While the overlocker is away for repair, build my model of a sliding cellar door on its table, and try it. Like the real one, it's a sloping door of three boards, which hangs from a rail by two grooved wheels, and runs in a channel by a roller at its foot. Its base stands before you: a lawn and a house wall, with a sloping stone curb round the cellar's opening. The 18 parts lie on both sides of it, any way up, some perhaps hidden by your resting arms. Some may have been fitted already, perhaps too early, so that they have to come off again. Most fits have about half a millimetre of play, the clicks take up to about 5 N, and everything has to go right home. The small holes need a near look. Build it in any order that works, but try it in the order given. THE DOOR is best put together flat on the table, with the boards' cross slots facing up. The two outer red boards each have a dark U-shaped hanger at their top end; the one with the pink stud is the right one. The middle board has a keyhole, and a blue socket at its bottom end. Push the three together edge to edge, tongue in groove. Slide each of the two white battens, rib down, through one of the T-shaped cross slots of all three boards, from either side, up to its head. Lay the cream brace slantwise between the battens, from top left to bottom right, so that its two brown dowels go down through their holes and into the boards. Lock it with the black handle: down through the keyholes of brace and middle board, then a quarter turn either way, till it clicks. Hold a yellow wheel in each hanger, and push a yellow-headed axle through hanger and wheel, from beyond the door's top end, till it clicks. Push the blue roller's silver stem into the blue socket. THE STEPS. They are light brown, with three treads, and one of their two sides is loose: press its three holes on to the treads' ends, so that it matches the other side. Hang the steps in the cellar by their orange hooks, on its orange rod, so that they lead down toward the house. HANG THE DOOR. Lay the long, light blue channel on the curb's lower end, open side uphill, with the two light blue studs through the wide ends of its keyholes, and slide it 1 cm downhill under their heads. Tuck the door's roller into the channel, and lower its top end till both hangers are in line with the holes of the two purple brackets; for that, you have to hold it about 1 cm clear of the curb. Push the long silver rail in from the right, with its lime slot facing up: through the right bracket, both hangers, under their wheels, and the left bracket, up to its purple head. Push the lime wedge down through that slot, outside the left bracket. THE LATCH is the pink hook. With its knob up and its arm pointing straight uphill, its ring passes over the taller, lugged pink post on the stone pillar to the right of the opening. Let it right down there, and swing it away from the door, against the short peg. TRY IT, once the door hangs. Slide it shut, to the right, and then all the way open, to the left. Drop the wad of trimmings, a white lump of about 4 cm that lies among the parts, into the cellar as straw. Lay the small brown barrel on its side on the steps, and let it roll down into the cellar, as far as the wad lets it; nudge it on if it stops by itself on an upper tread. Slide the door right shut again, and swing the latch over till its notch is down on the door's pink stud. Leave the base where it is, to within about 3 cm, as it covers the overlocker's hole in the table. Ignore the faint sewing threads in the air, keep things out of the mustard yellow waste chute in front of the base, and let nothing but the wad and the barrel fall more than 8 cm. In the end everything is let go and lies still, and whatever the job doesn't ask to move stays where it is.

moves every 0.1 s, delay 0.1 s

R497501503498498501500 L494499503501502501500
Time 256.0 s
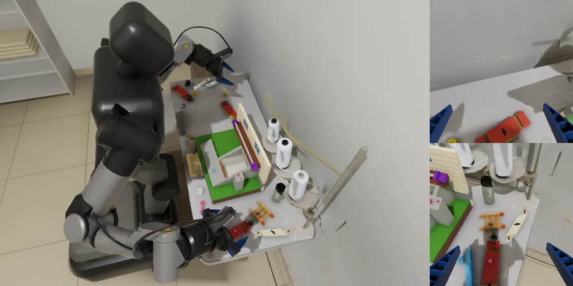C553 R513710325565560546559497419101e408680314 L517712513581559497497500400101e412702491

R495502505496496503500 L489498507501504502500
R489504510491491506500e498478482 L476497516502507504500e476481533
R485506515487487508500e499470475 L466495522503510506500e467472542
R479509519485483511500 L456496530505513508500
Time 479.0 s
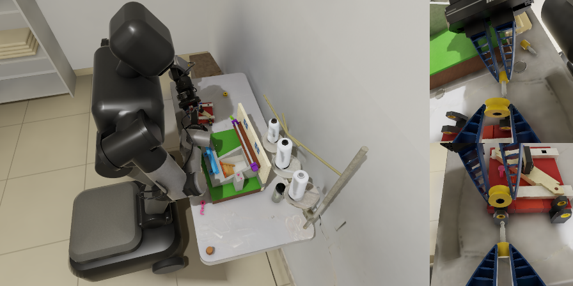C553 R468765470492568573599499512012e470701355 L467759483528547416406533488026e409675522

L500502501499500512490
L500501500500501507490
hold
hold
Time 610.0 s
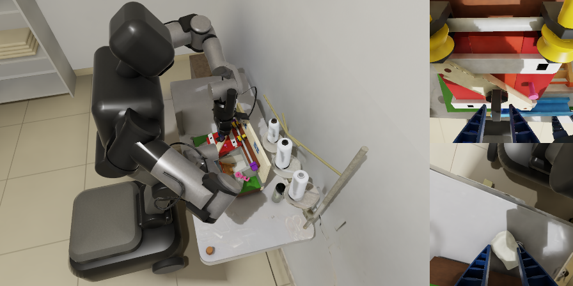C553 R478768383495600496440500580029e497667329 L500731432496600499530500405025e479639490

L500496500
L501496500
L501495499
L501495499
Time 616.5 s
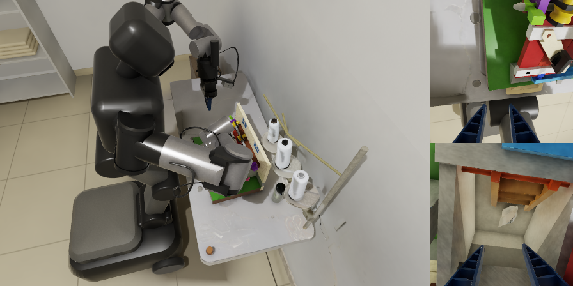C553 R522748409535593511455507589044e508652344 L487716463504597476529476407025e442629526

hold
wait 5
R498495500
R496490499
R493479497
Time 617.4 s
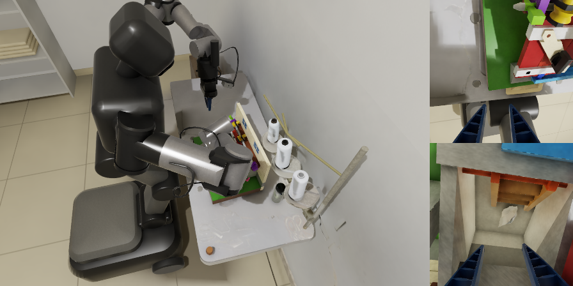C553 R521746409535593511455506589044e508650342 L487716463504597476529476407025e442629526

R490471496500501499500
R485472493505505500500
R480477489509509501500
R478490479512516502500
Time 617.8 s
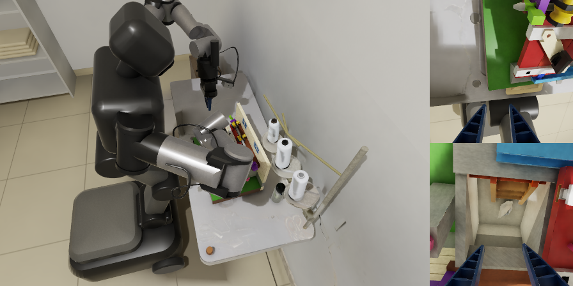C553 R515735405536592515463500593044e506647336 L487716463504597476529476407025e442629526

R477500475515520502500
R480507467515523501500
R483509462514525500500
R485511459513526499500
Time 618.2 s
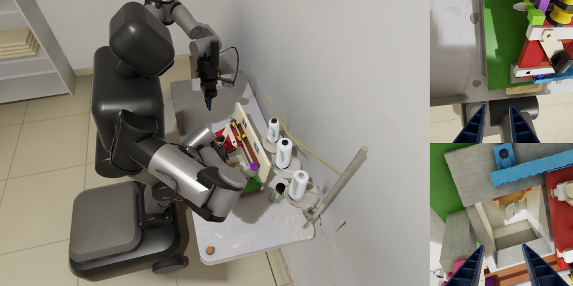C553 R509735394543587524496476597044e497651320 L487716463504597476529476407025e442629526

R486512459514526499500
R488513460513525504500
R490510474507513504500
R498503491502503498500e384569464
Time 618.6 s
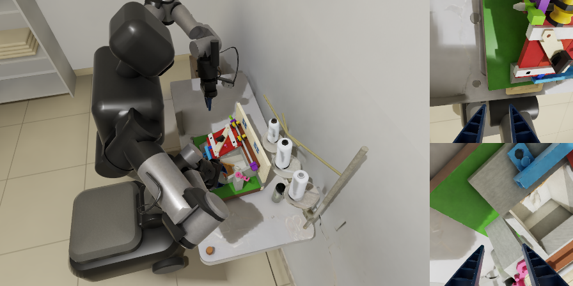C553 R506739381549584524525460588044e481659307 L487716463504597476529476407025e442629526

R497502498502501496500e350591481
R498503488501505497500e342587498
R504504470498510497500e358564507
R506507458496512499500e396534508
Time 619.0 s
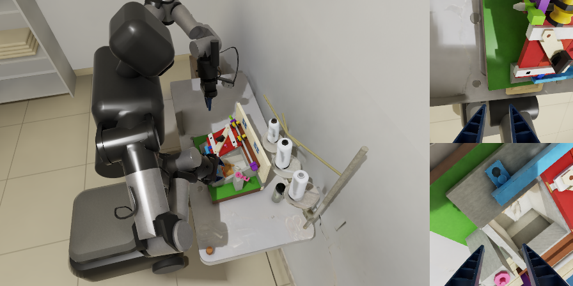C553 R505737389551580532516455588044e457676303 L487716463504597476529476407025e442629526

R501508465497511501500e446509505
R498504488499505501500
hold
Re505497497
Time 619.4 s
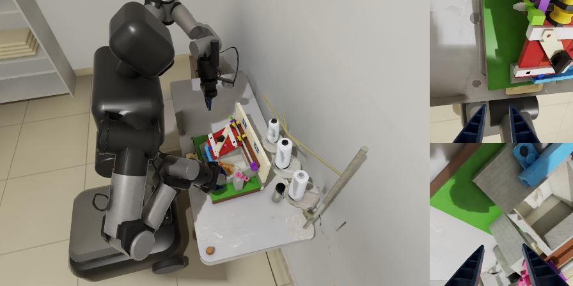C553 R505739380553581525524458587044e434683305 L487716463504597476529476407025e442629526

Re509495495
R494504477513515499500
R488507455525530498500
R480516440524533502505e402460521
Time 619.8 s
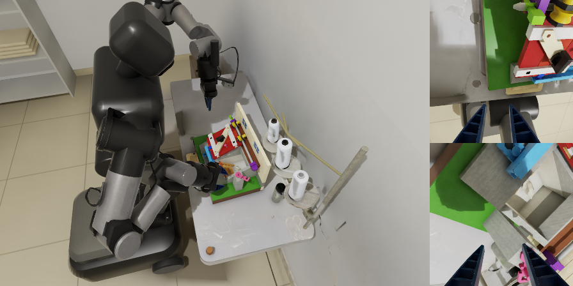C553 R505738375561573530538439570044e420679308 L487716463504597476529476407025e442629526

R479516448520526503505e435465521
R484511456521522502500
R483511458521521502500
R483511459521519502500e489473495
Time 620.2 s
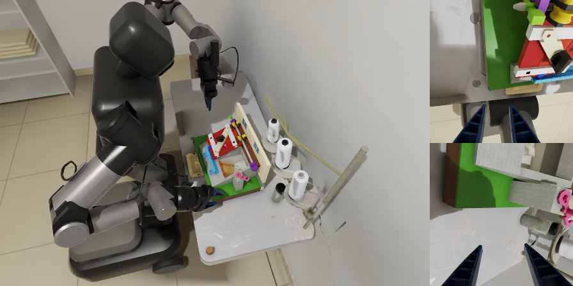C553 R499742357570564532557423529049e398665311 L487716463504597476529476407025e442629526

R483511461523518503500
R484511461523517503500
R484511463523516503500
R483511464524515504500
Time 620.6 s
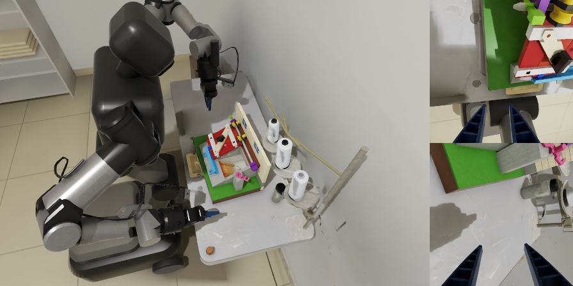C553 R494745342577554535562423483049e401656305 L487716463504597476529476407025e442629526

R483511464524514504500
R484510465524512503500
R485510465525512503500
R486510465525511504500
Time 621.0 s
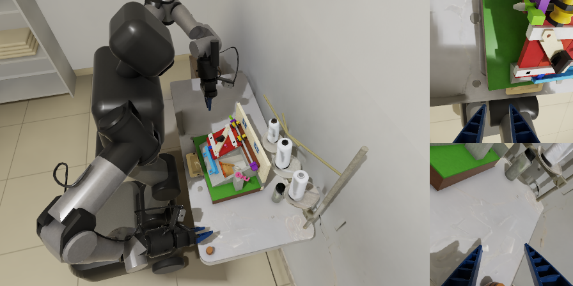C553 R487748328582543538557442443049e411655298 L487716463504597476529476407025e442629526

R486509466526510504500
R488513470526509504500
R490516473526509504500
R494520483524508503500
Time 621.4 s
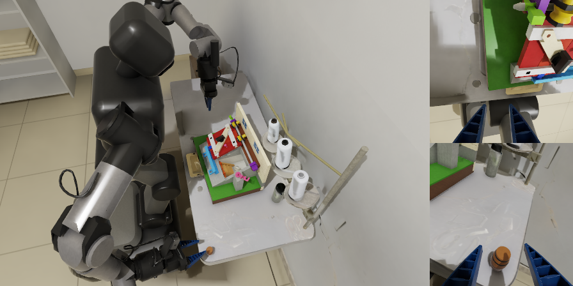C553 R482751315585532541549476416049e417664299 L487716463504597476529476407025e442629526

R497524491522506502500
R500520498515504501500
R502516501508503501500
R501508502504502501500
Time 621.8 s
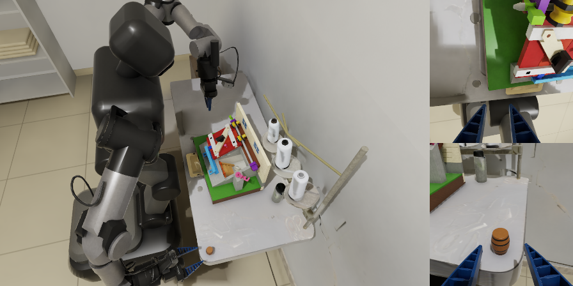C553 R482759312587524542544500410049e421678305 L487716463504597476529476407025e442629526

R500504501
hold
hold
hold
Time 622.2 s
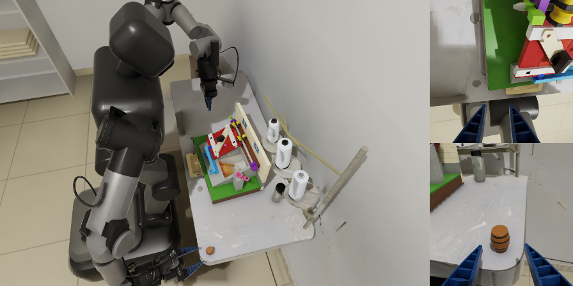C553 R482760312587525542543500410049e422681307 L487716463504597476529476407025e442629526

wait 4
R503503503
R505506505
R506508505500499499500
R505507504e507511508
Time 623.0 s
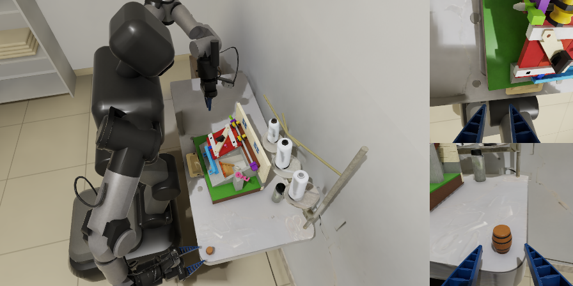C553 R483762314587524542544500410049e423683308 L487716463504597476529476407025e442629526

R506506504
R504505504
R504503503
R505502503
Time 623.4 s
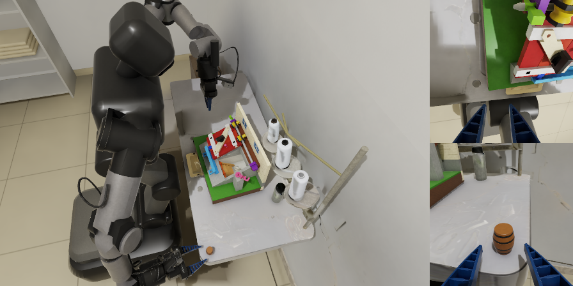C553 R485764315587524542544499410049e425686310 L487716463504597476529476407025e442629526

R506501503
R506501502
R505501501
R505501501
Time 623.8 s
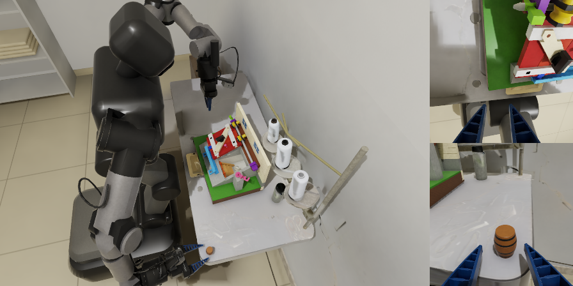C553 R487764316587524543544500410049e425686310 L487716463504597476529476407025e442629526

R504501501
R504500502
R504500501
R504500500
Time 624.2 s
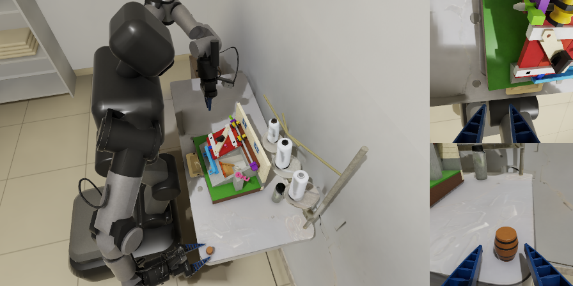C553 R488765317587524543544500410049e426686310 L487716463504597476529476407025e442629526

R505500500
R504500500
R504500500
R504500500
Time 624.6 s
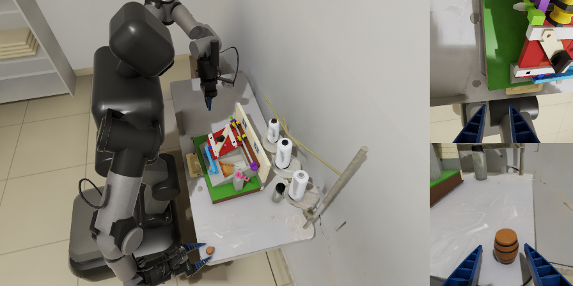C553 R489765317587524543544500410049e426686310 L487716463504597476529476407025e442629526

R504501501
R505500501
R504500500
R503500499500501500460
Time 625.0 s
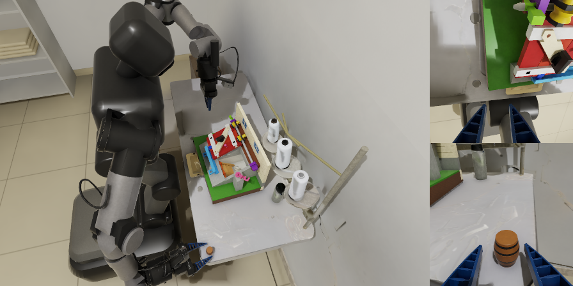C553 R490765318587524543544500410049e426686310 L487716463504597476529476407025e442629526

R502500499500501500460
R501499499500500500466
R500499499500500500471
R500499499500500500472
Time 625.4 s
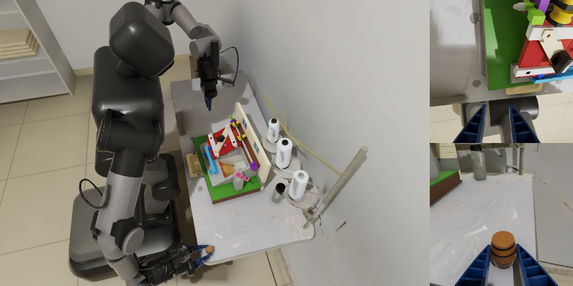C553 R490765318587524542544500410029e426686310 L487716463504597476529476407025e442629526

R500500500501500500472
hold
hold
hold
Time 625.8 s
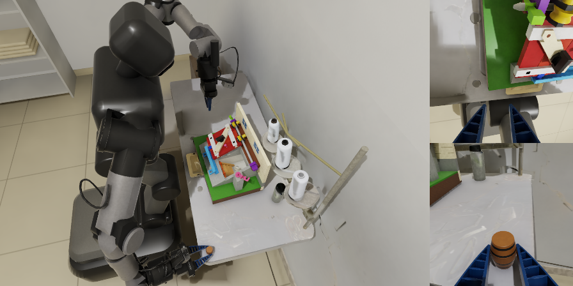C553 R490765318587524542543500410029e426685309 L487716463504597476529476407025e442629526

hold
R500495500
R500489500
R500480501500501502490
R501474504502501504490
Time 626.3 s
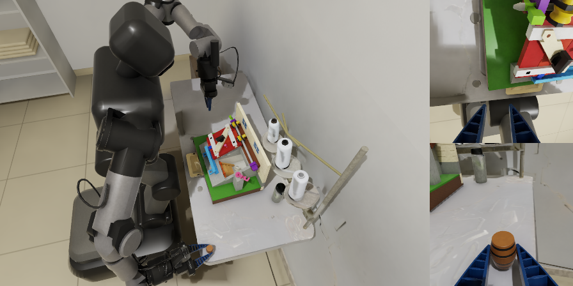C553 R491761319587525542543501410029e425679305 L487716463504597476529476407025e442629526

R502473515507502509490
R504477524509504514490
R507480537512506519490
R509485543514508522490
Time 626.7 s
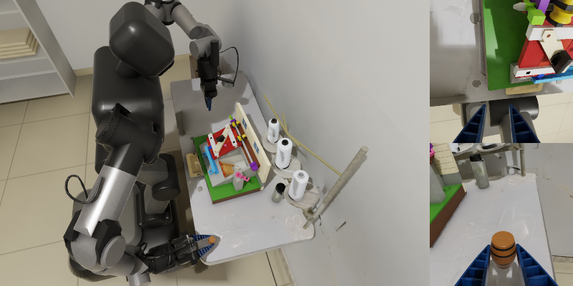C553 R493753328584537540535520408029e421663296 L487716463504597476529476407025e442629526

R510485546515509522490
R510486545514510523490
R510488539512512521490
R507488527509508511490e461510519
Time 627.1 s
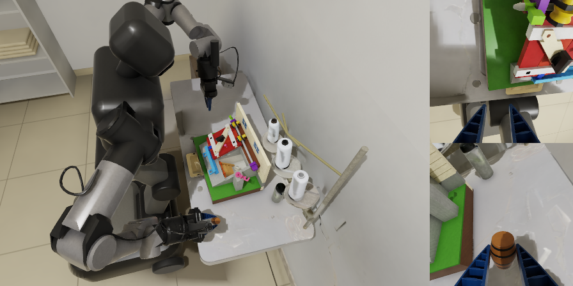C553 R497749346573558536509544411029e420654293 L487716463504597476529476407025e442629526

R509486531510510512490e521496492
R511489537510514520490
R509490552512517528490e595495474
R502493560512520535490e595510485
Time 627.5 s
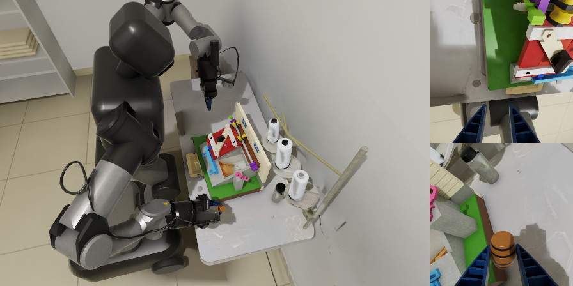C553 R503742356573559535493558418029e423656294 L487716463504597476529476407025e442629526

R496495565511522540490e589528499
R490494571510522543490e583550516
R485492577510522543490e580568535
R483486585510521541490e580582558
